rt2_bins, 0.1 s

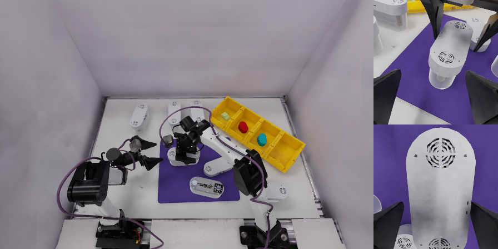R 333 41 85, -8 48 -87, 99 13 -2, 86. L 324 173 125, 45 -89 1, -89 -45 11, 86. Camera -83 6 989, 55 3 -84, 4 -100 -1

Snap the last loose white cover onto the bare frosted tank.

0 129 127 138 128 128 129 21 128 128 128 128 128 128 21
